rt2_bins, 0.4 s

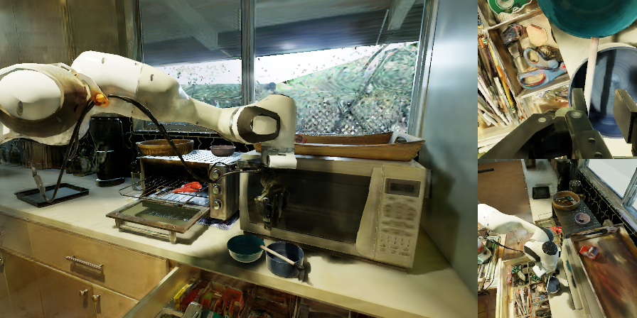R 608 -374 136, -8 3 -100, 97 -24 -9, 27. Camera 37 -594 433, 86 48 -18, 49 -87 0

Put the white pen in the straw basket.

0 128 128 127 127 127 128 177
